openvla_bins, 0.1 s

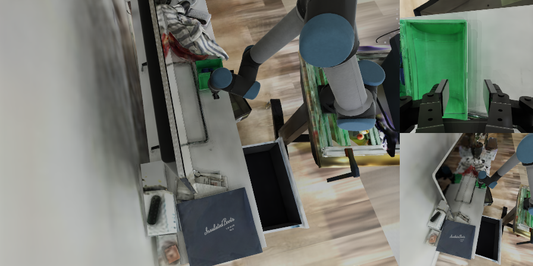R 65 -228 1191, -6 -7 100, 13 99 7, 36. Camera 1615, 1 -32 -95

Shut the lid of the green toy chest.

128 127 135 128 128 128 107
